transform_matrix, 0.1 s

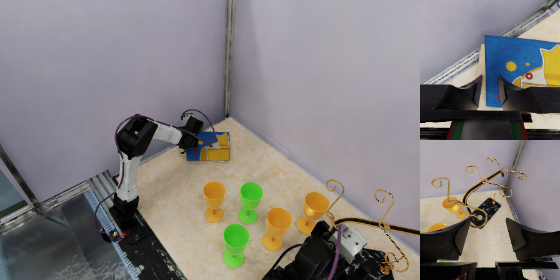R 352 -326 315, 96 -19 -20, -19 -98 3, 87. L 429 488 46, 43 68 -59, 84 -55 -2, 40. Camera -107 -362 1019, 45 57 -69, 78 -62 0
right matrix: 0.202 -0.186 0.961 0.352 -0.011 -0.982 -0.188 -0.326 0.979 0.027 -0.201 0.315; gripper: 0.087
left matrix: 0.335 0.837 0.432 0.429 0.486 -0.547 0.682 0.488 0.807 -0.018 -0.590 0.046; gripper: 0.040

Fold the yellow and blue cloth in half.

right matrix: 0.202 -0.186 0.962 0.352 -0.011 -0.982 -0.188 -0.326 0.979 0.027 -0.200 0.315
left matrix: 0.337 0.832 0.441 0.426 0.483 -0.555 0.677 0.489 0.808 -0.015 -0.589 0.033; gripper: 0.039
